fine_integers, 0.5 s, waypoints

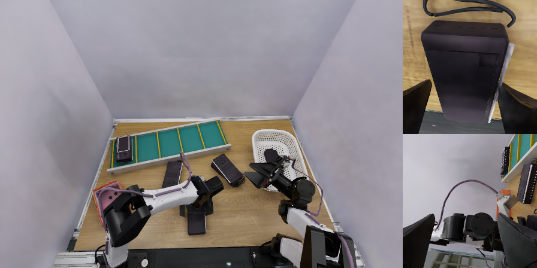R 268 -214 233, 71 70 12, 11 5 -99, 85. L 175 13 27, 17 11 -98, 3 -99 -10, 86. Camera -66 -8 887, 62 -3 -78, -5 -100 -1
26846,-21396,23309,-13889,5452,-6831,8506,17532,1257,2731,-30251,-331,-2581,8609

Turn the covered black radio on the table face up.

26839,-21384,23301,-13890,5452,-6831,8599,17457,843,2451,-31163,-431,-2535,8336
